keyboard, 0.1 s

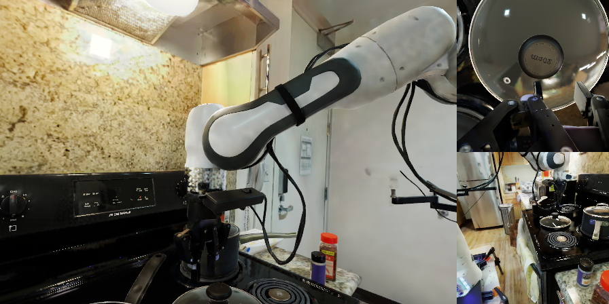R -41 247 490, 3 100 -1, -68 1 -73, 40. Camera 349, 0 -1 100, 100 -5 0

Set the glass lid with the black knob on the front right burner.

> d3 s1 z41
